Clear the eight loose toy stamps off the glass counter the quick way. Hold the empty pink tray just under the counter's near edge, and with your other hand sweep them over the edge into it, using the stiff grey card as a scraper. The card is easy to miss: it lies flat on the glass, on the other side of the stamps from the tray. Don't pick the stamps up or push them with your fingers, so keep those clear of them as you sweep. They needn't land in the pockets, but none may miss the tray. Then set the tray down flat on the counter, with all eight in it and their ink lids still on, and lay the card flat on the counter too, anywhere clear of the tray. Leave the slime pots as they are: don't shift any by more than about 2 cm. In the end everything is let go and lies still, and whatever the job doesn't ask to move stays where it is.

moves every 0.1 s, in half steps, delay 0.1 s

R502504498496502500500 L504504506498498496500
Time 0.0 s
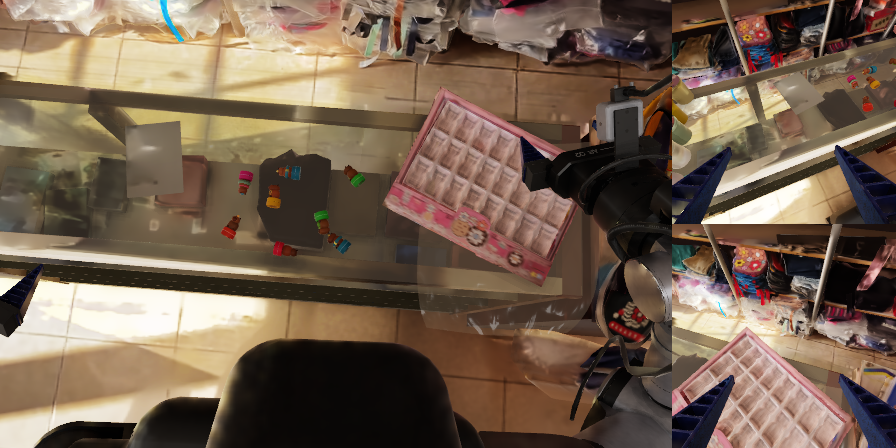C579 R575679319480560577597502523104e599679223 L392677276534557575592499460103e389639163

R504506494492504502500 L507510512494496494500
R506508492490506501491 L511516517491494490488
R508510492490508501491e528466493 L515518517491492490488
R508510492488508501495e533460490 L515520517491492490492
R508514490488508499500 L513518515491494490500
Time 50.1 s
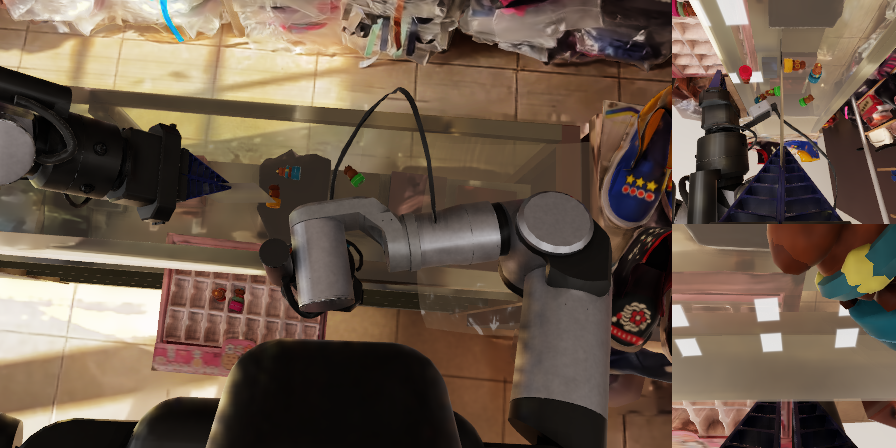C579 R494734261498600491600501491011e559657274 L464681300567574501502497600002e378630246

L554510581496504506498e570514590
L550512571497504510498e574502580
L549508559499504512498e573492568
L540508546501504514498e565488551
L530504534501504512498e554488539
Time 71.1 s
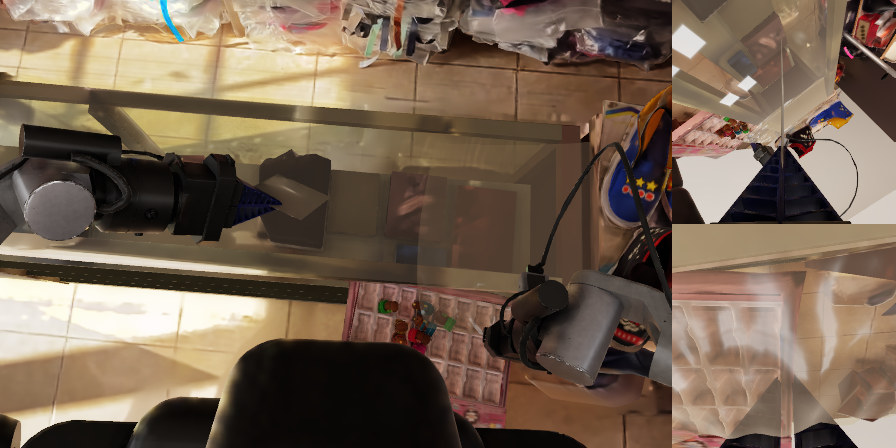C579 R570734241498600491599501483011e615624223 L479687294578562512532445577002e376629244

R522502493500504500490 L490504509506504496498
R526500491 L487504513506506496498
R533500490 L485506517508506494498
R531502490 L485506517508504494498
R533502490 L485506515508504496498
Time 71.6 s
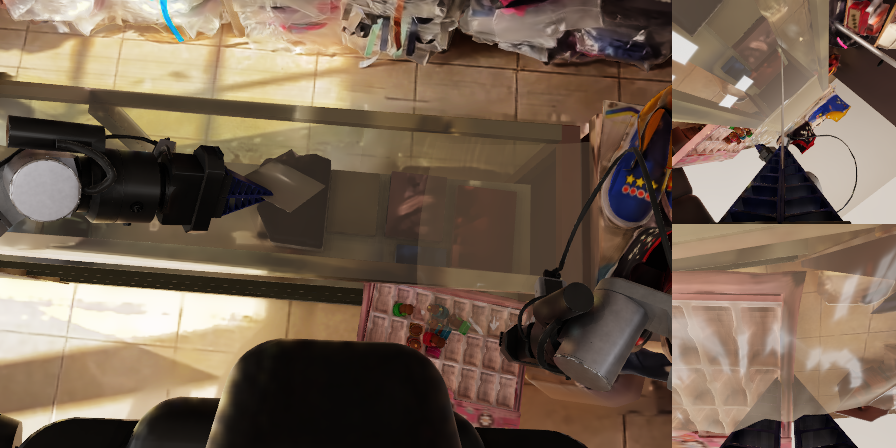C579 R576735240497600492598501482011e615619219 L476688298581558513533438571002e376632243

R530502492498504498490 L487504513508506496498
R530502492 L487506515508506494498
R530502492 L485506515510506495498
R532500492 L485506515510504495498
R532500492 L485504515508504494498
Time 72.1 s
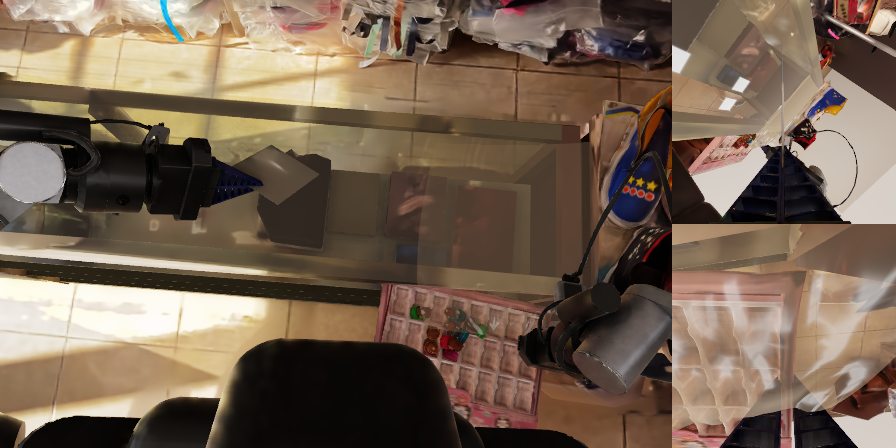C579 R584735238498600491598501481011e614616216 L473688302584553513535430562002e376635243

R532502492500500500490 L485506515508506494498
R522502493 L489504511504504496498
R522502495500496500490 L489506511504504496498
R526502495500492500490 L487504515508506496498
R532502494500494498490 L485506517510504497498
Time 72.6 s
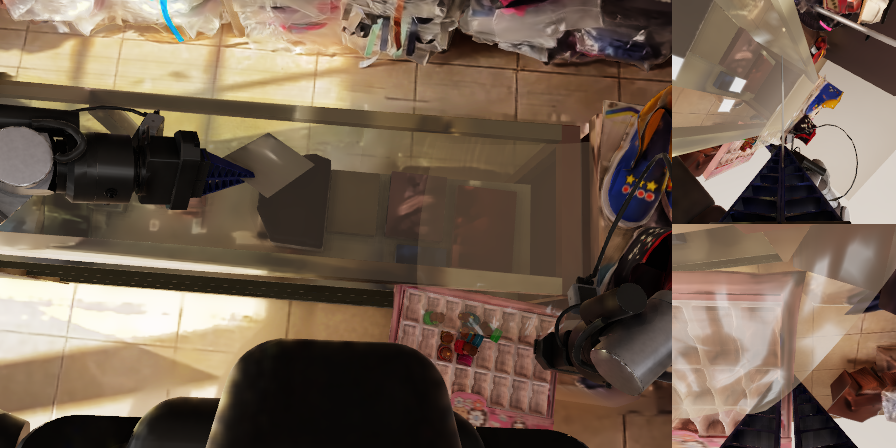C579 R590735237497600491599501484011e613613213 L469689305586549512535424555002e376639243

R526496497500488500490 L487504515510504495498
R524492499498484500490 L487506513508506494498
R516482501500490498490 L485506515508506494498
R510472503 L483504515508504494498
R504468502500496500490 L481506515510504495498
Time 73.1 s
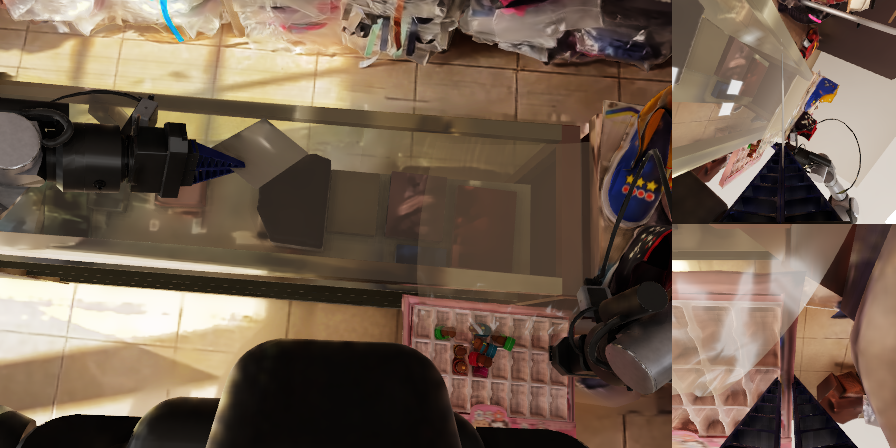C579 R595733236499600491600501494011e612610211 L466689309589544512534418545002e377644244

R504470502 L483506515510506495498
R504470502e486472493 L482508507508502496498
R504470502e486470493 L482506499508496496498
R502470500 L480508491508496496498
R502470498 L483510489508498494498
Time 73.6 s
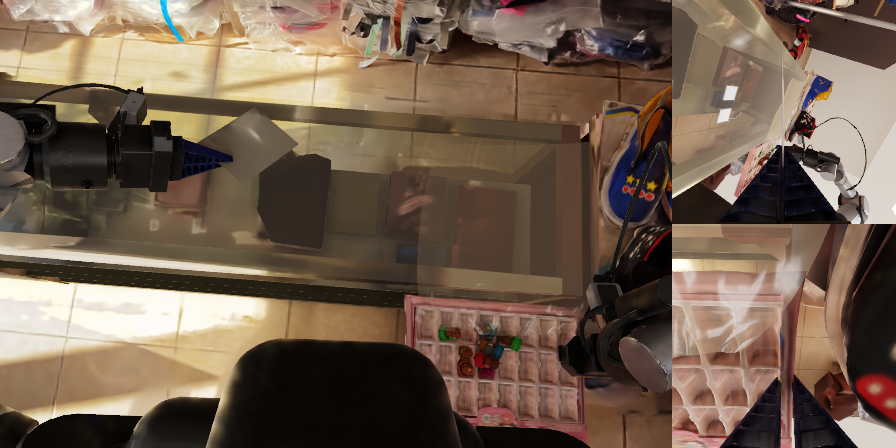C579 R595725237498600491600501495011e610604208 L461690311591539515532412536002e377647243

R502470500 L480510491506496494498
R502476502 L484508493504496496498
R502476504 L487506489504496498498
R502472504 L489506483504494498498
R502468506 L487508481502494498498
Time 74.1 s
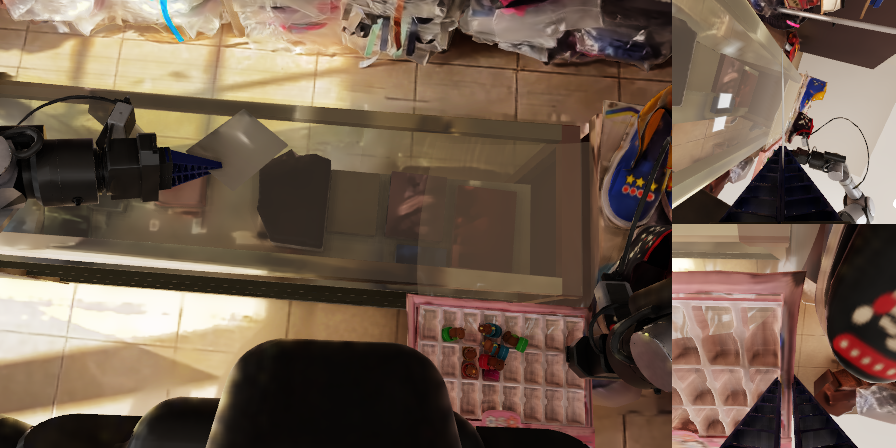C579 R595719237498600490600501495011e607600205 L457692309592534520527409532002e374647238

R500470504 L489508479502494498498
R500470504 L489508483504494498498
R499478514 L489508481502494496498
R497484526 L487508481502492496498
R494488530 L487508479502492498498
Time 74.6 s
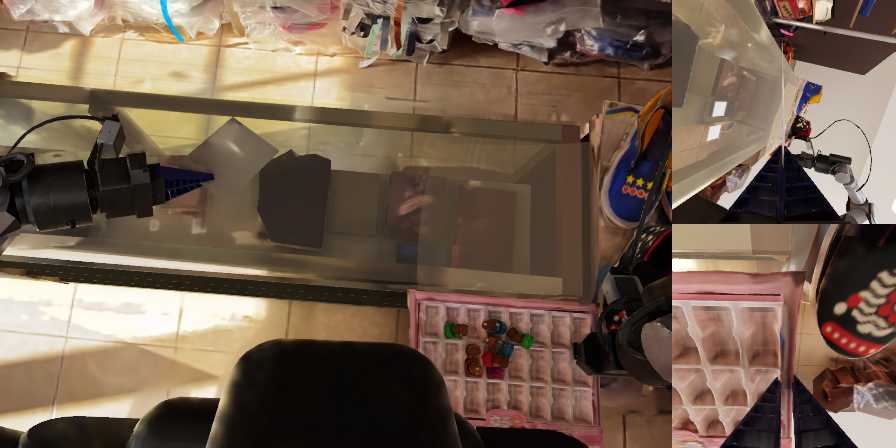C579 R595712239499600490600501495011e606597203 L454693305591531526523407530002e372646231

R494488530 L489508479502494498498e494514462
R497490524 L491506484502496498498e496522466
R497496524 L489504483502494496498
R495500528 L489506481504494498498
R494500532 L489508479502492498498
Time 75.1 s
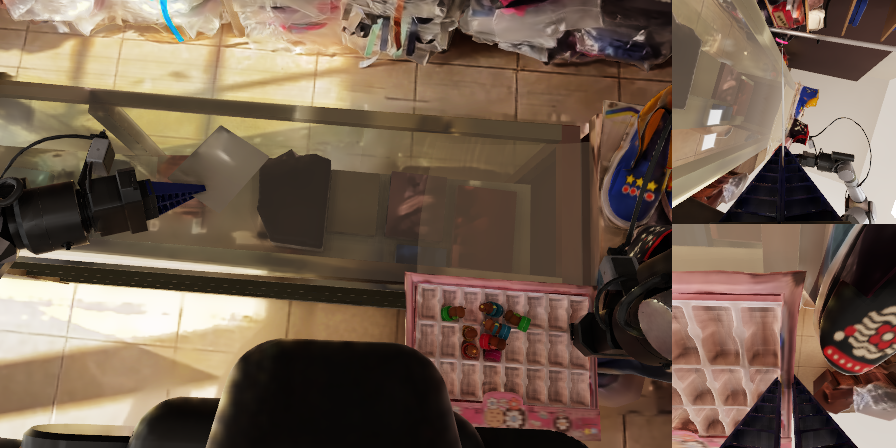C579 R593710245499600490600501495011e608601206 L451694301590529532520406528002e370648223

R496500532 L487508481502492498498
R496500532 L487508481502494496498e500524456
R494500532 L487508481504494496498e502532454
R495500526 L491504484504494498498
R497500524 L491506484502494498498
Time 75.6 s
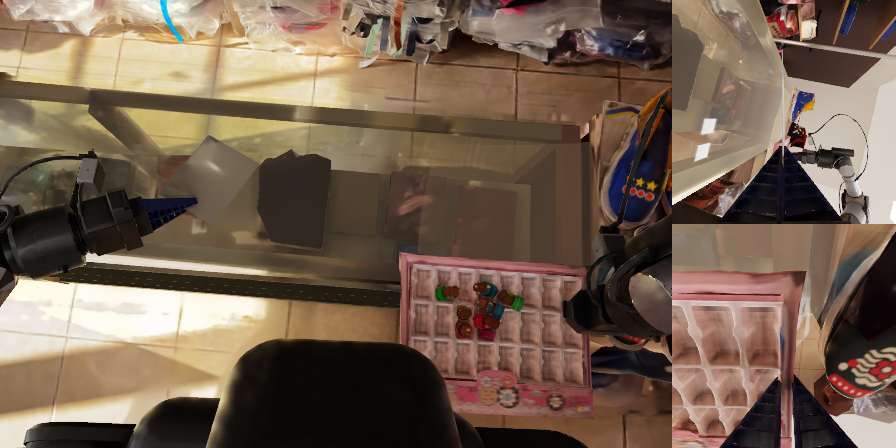C579 R592711252499600490600501495011e611606211 L448695297589525539516405525002e370651213

R497500528 L489506481502492496498
R494500532 L487506481502492496498e506522456
R494500532 L487506481504492498498e508524456
R494500532500502500490 L487504481504492498498
R494500532 L487506481502494498498
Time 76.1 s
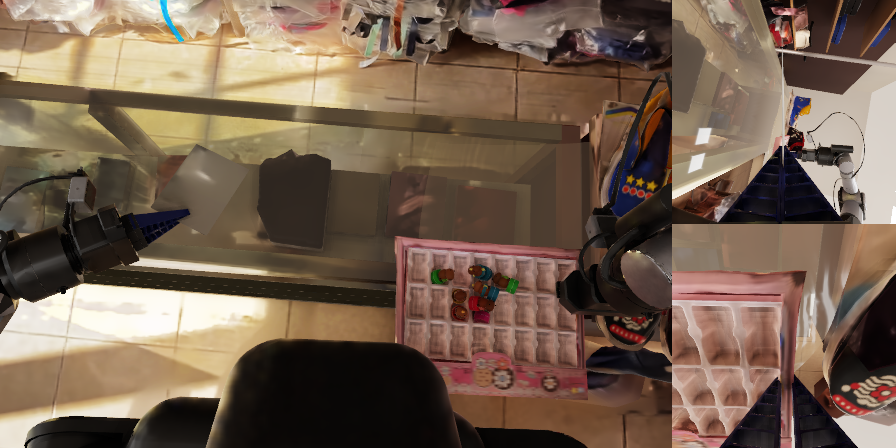C579 R590711259499600490600501495011e613612217 L445696293587522545513403523002e371654204

R497498526 L491506486502494498498
R497498526 L491506484504494496498e512520467
R495500528 L489508481504492496498e514522461
R492500532 L487510481504492498498
R494500530 L487508481504492498498
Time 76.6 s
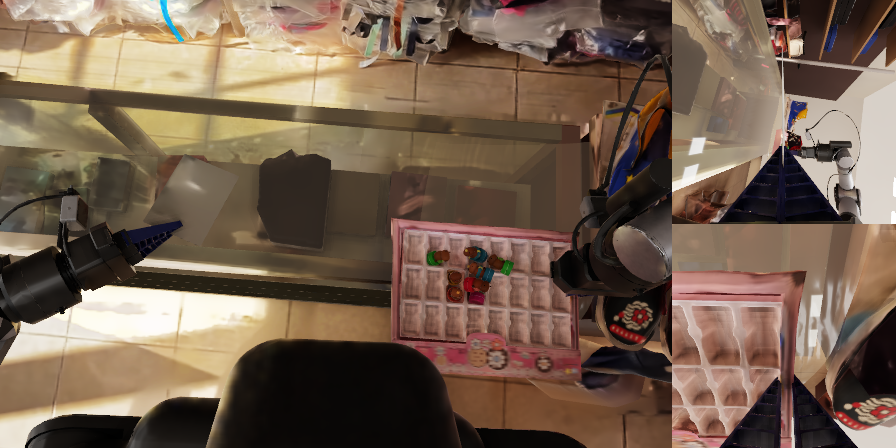C579 R589711266499599490600501495011e614618222 L442698289584518551509402520002e374657196

R494500532 L487508481504492496498
R494500532502502500490 L487510481502492496498
R497500526 L489508485502494498498
R497500524 L489510485504494498498
R495500528 L489514485504492498498
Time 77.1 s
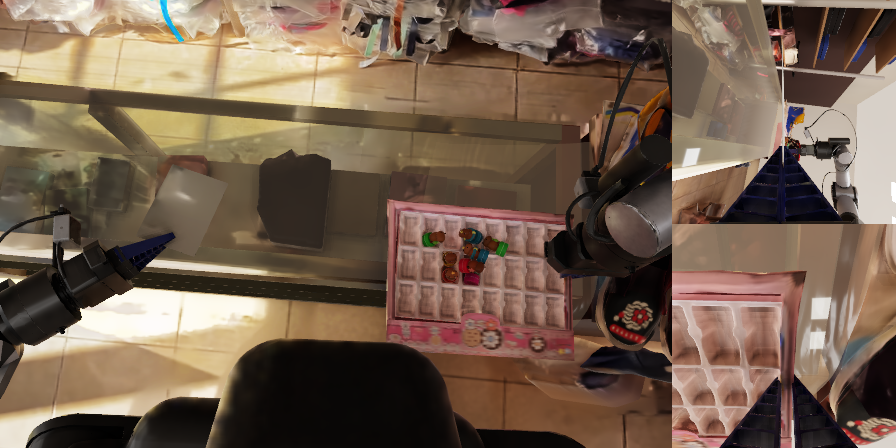C579 R587712272499600491600501494011e614623228 L439699285581514556506402516002e377660188

R492498532 L487518483504490498498
R494498532 L489516483504492498498
R494500532e495530526 L489518483504492498498
R494500532e495530526 L487518485504492498498
R495500524 L489516485502492498498
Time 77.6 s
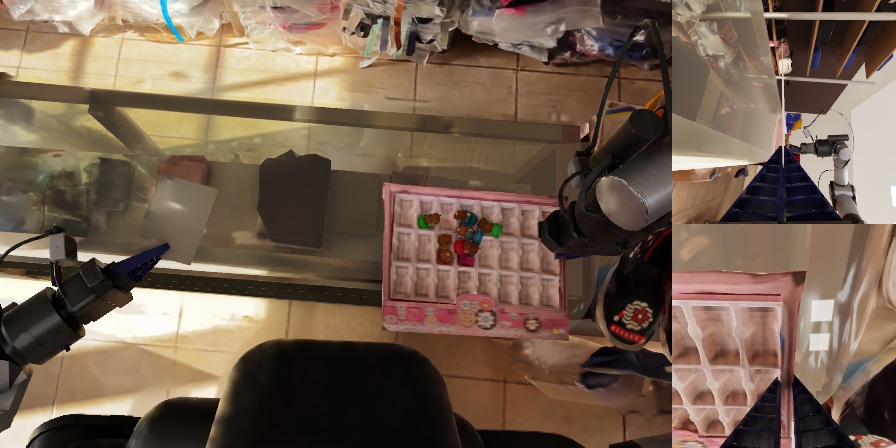C579 R585712280499600491600501494011e612628234 L436703282577510563503401512002e382664182

R497500524 L491516488502492500498
R495500528500502500490 L493518488504492500498
R494500530 L491520486504492498498e529524477
R495500528 L491522486504492498498
R495500528 L489522487504492498498
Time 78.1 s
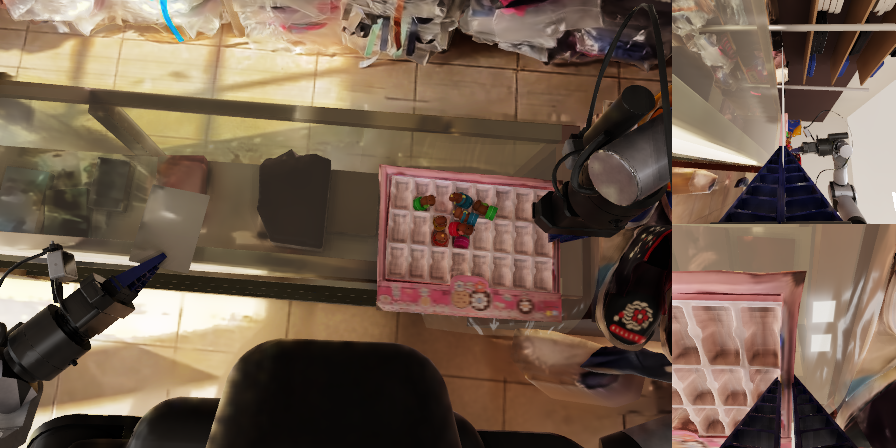C579 R584712287498600491600501493011e610633239 L434706279573507568502400508002e387668177

R494500530 L491522488504492498498
R497500524 L493518490502494498498
R497502522 L495518490502494500498
R497504522 L495518490502494500498
R495502522e487494519 L497518490502494498498
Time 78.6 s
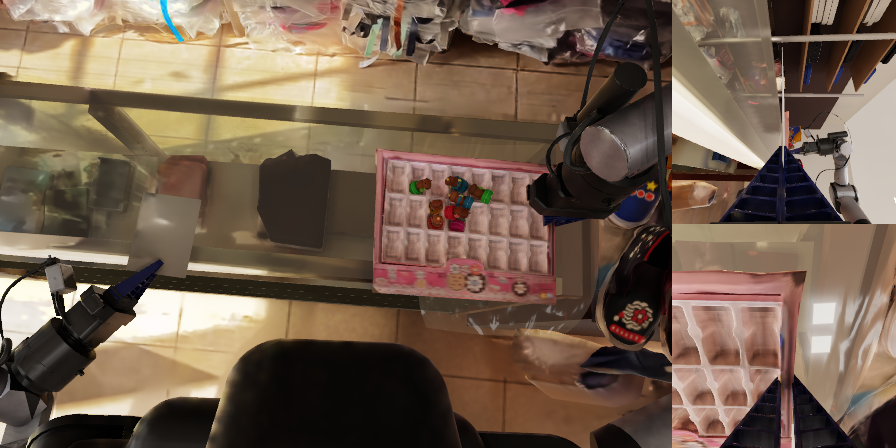C579 R583713293498600491600501493011e607636245 L432710277569503573501400504002e392672174

R497502518e489490517 L496516492
R499502518 L496516492502496500498
R497502516 L496514494
R497500516500502500490 L498512494502498498498
R497500514 L498510496502498498498
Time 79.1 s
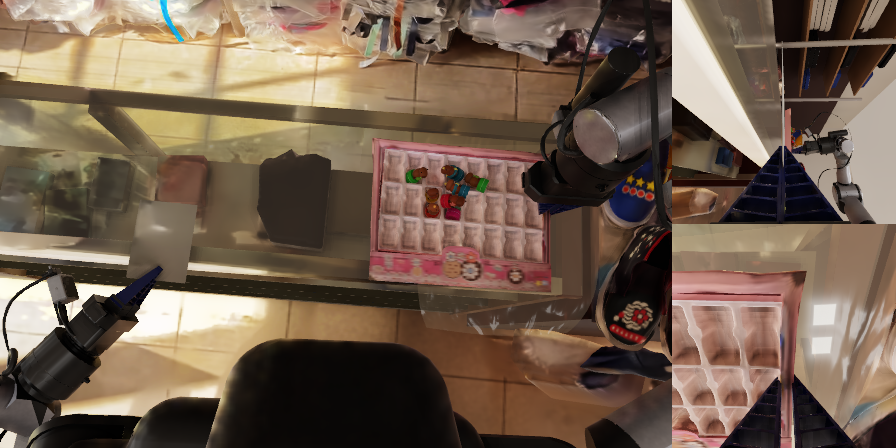C579 R581713298498600491600501493011e605636249 L431714275566501575500400501002e395674172

R499502512 L498510496
R500500506 L500506496
R500502504e496488506 L502506498500498500498
R500504506e496488506 L502508498
R504506506 L500510498
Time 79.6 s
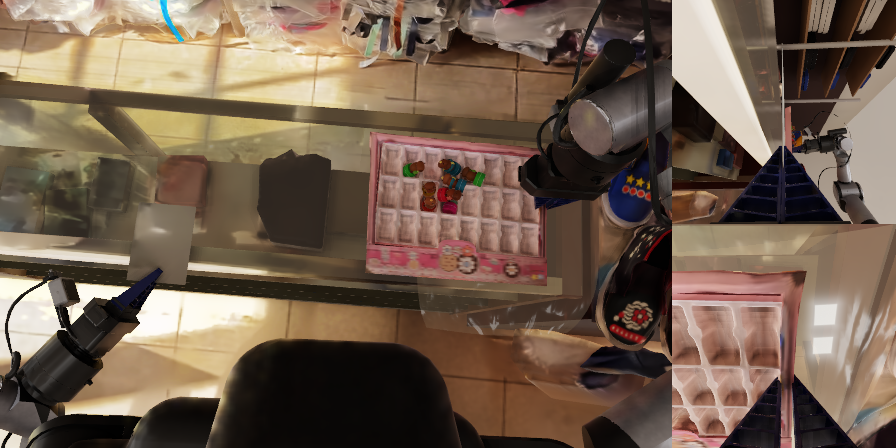C579 R581714300498600491600501493011e603636251 L430715274565500576500400500002e397675172

R502504506 L500508498
R500506506 L502506498
R500504506 L502508498
R500504506 L502508498
R500504506 L502508498
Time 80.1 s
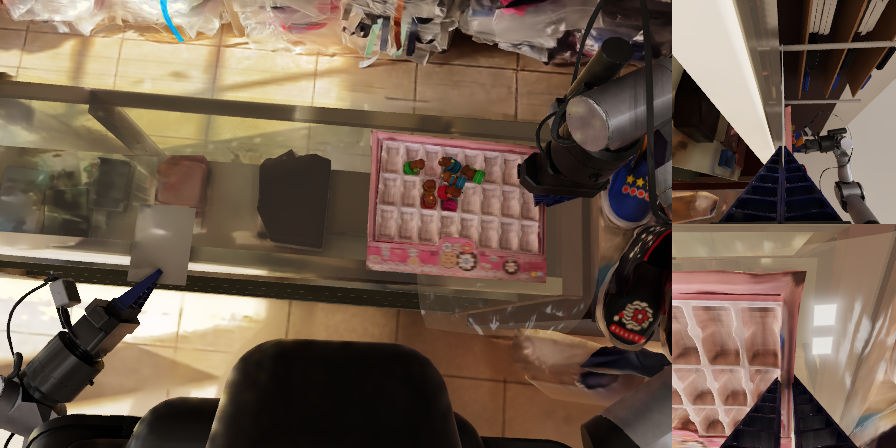C579 R581715301498600491600501492011e603636252 L430717274565500576500400501002e397676173

R500506506 L502506498
R500504504 L502506498
R500504502e498490504 L504506498
R500506502e498490502 L504506498
R504504500 L502506498
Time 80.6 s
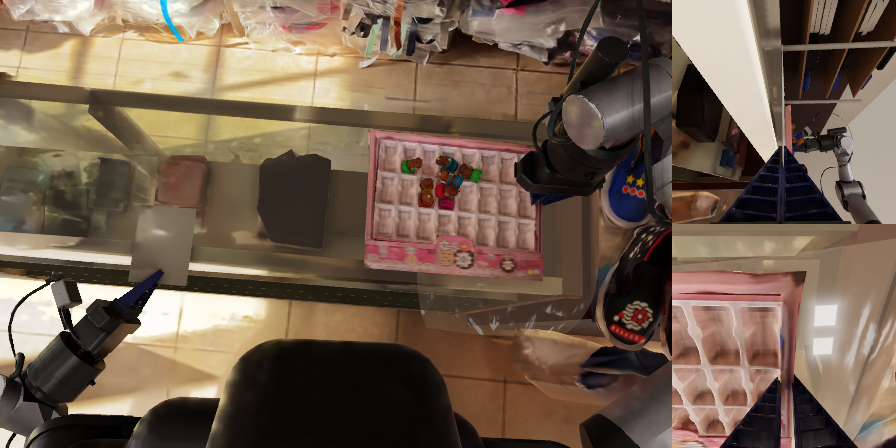C579 R580717302498600491600501493011e602636253 L430718274565500576500400501002e397677173

R504504500 L502506498
R502502500 L502504498
L504504498
L502502498
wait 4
R502500500500500498514 L502502500500498500514
R502500500500500498511 L502502500500498500511
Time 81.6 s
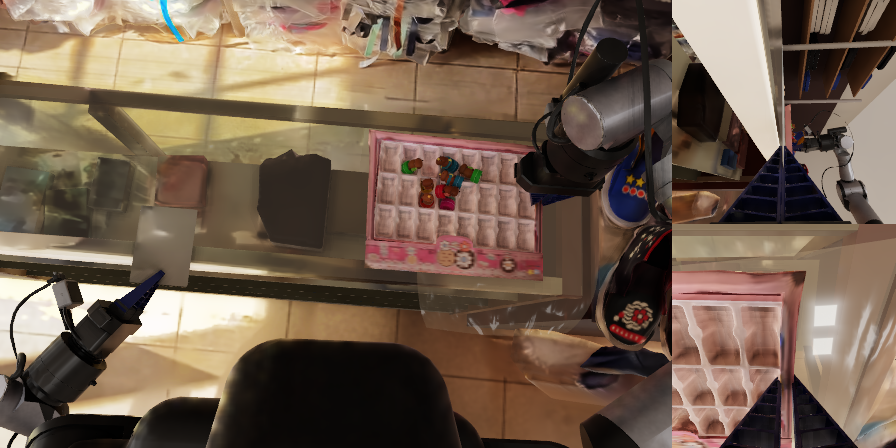C579 R580717302498600491600501492012e602636253 L430719274565500576500400500003e398677173

R502500500500500500509 L500500500500500500508
L500500500
hold
hold
R500492500 L499500488
R500484500 L497500476
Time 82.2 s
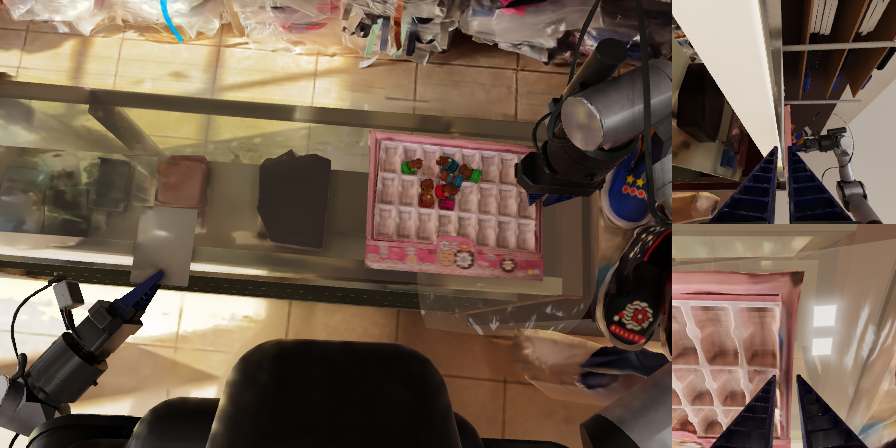C579 R581717302499600491600501493021e602635253 L430719274565500576500400500012e398677173

R500482500 L497500478
R498480500 L497500480
R498476500 L497498474
R498480502 L497498478
R500486502 L496498492500498500488
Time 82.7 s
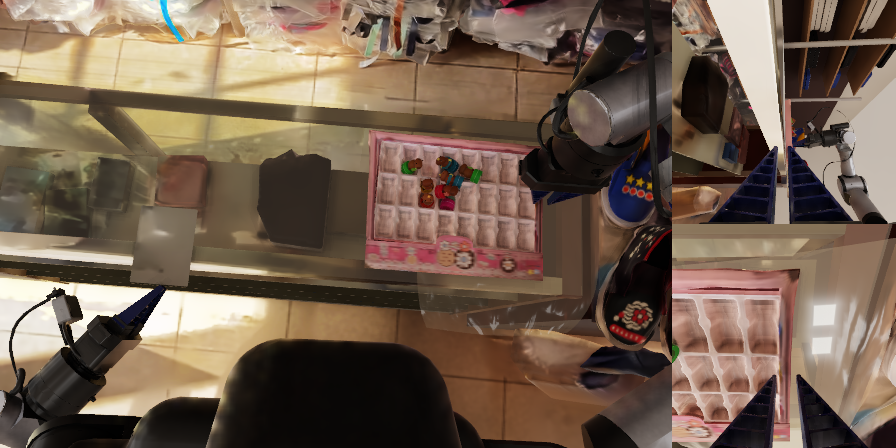C579 R581713302499600491600501492021e602634253 L430719267565501576500400501012e399675170

R500490500 L498496500502498500488
R500482500500500500510 L499496512
R498476500500500500510 L501498524
R498474502500500500506 L502498530
R498476502500500500520e498478500 L502498530
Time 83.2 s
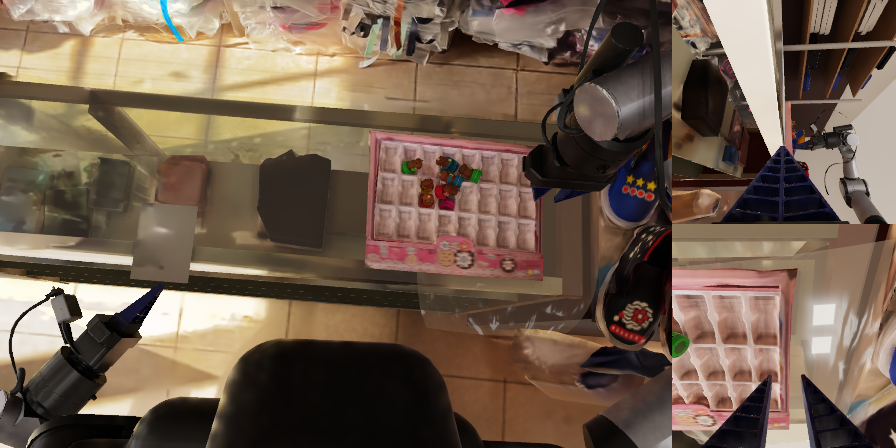C579 R581709302499600491600500492030e602632252 L430719270564500577500400500000e399676170

R500478502500500500519e498476500 L502498530
R504486500500500500511 L501498522
R502490500500500500513 L501500510
R502490500500500500513 L502500504
R500484500500500500523 L496494494500502500526
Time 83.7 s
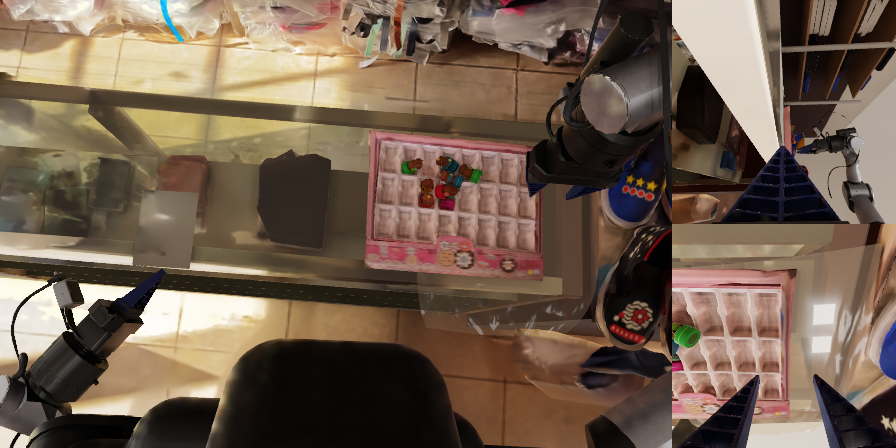C579 R581705302499600491600501492057e602628252 L430719275564500577500400500000e398677173

R500480500500500500517 L493486484500502500526
R498476500500500500526 L489478475500500500540
R500474500500500500518 L487472471500498498534
R500476502502500500519e498478498 L487470473500500500540
R500478502502500500511e498476498 L489470477500500500538
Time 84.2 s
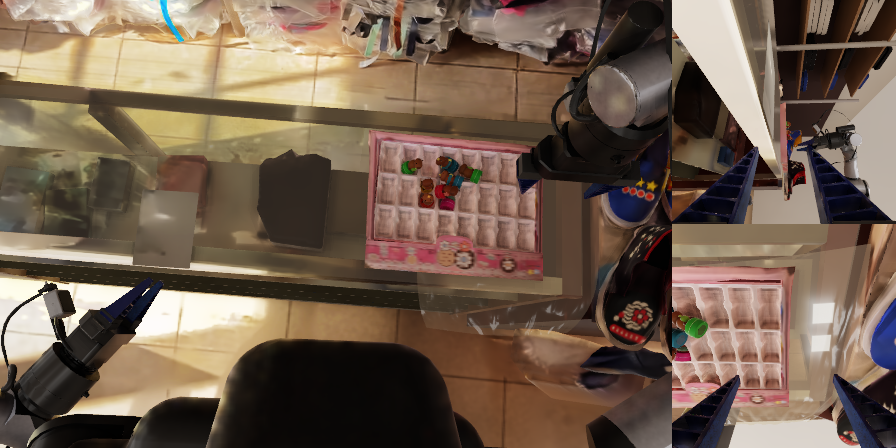C579 R580700302499600491600501492095e601626252 L428715270564500576500400500056e398674169

R502484500500500500506 L491474484500500500539
R500486500 L493480486500500500524
R502492500 L494488494500500500510
L498494498
Le508504496
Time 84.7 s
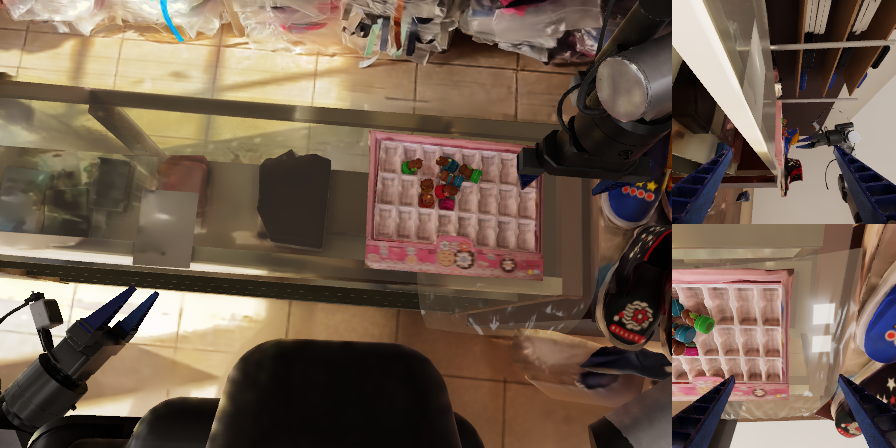C579 R581696302498600491600501492102e601623252 L427710266565500576500400500102e398669166

hold
hold
hold
hold
hold
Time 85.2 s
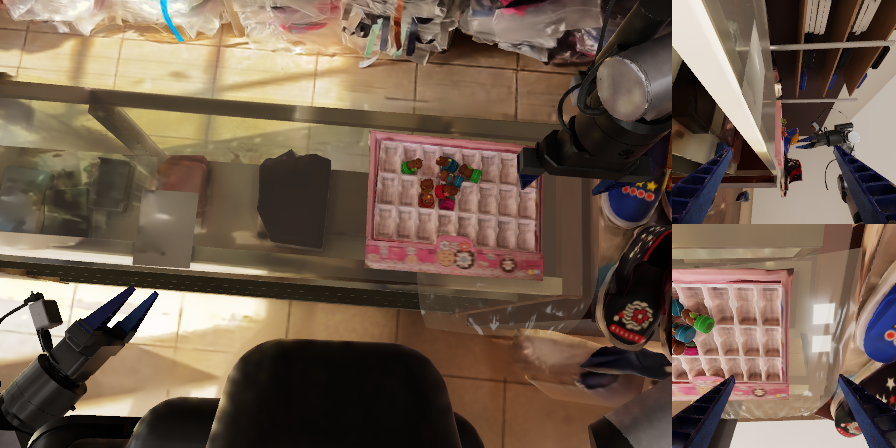C579 R581696302498600491600501492102e601623252 L427710266564500576500400500102e398670166

hold
hold
hold
hold
hold
